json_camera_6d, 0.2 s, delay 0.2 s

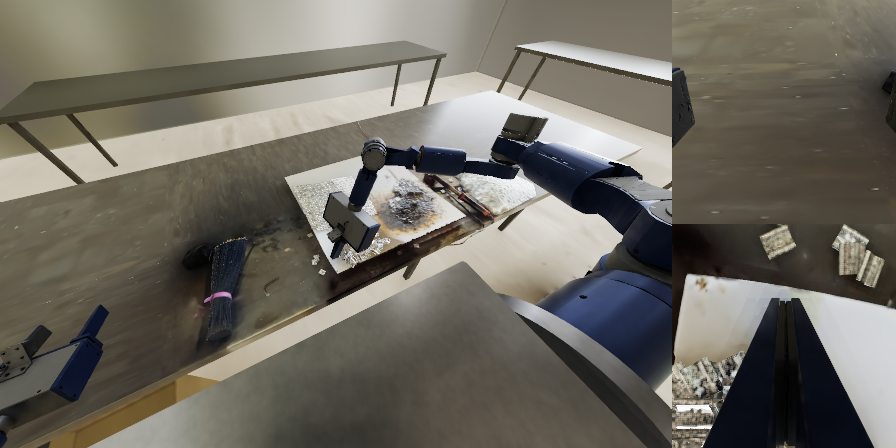R -1 90 643, -28 76 58, -61 -61 50, 0. L -530 200 430, -40 -42 82, 91 -31 28, 86. Base. Head -25 50. Camera 594, 0 -64 -76
{"right": {"position": [-0.001, 0.090, 0.643], "rotation": [-0.739, 0.217, -0.639, -0.614, -0.607, 0.504], "gripper": 0.000}, "left": {"position": [-0.530, 0.200, 0.430], "rotation": [-0.137, -0.853, -0.504, 0.908, -0.312, 0.281], "gripper": 0.086}, "base": [0.000, 0.000, 0.000], "head": [-0.436, 0.871]}

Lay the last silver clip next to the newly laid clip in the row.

{"right": {"position": [0.001, 0.087, 0.646], "rotation": [-0.844, 0.082, -0.530, -0.430, -0.693, 0.579], "gripper": 0.000}, "left": {"position": [-0.530, 0.200, 0.430], "rotation": [-0.138, -0.852, -0.504, 0.907, -0.313, 0.281], "gripper": 0.086}, "base": [0.000, 0.000, 0.000], "head": [-0.435, 0.871]}
